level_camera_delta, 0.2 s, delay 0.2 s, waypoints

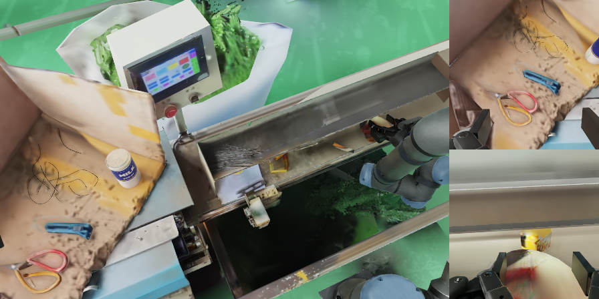R 558 1015 679, -29 40 87, 95 -2 33, 67. L -437 589 129, -16 88 45, 93 -2 37, 88. Camera 1062, 0 88 48, 100 0 0

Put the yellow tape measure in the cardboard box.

R490515545500496500499
